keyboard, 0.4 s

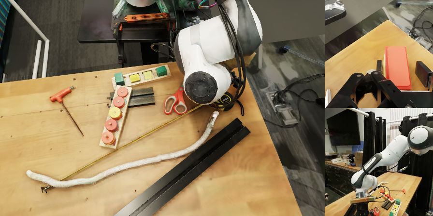R 223 588 432, 41 67 62, 83 0 -55, 50. Camera 642, 1 89 45, 100 -1 0

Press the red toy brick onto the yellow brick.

> w1
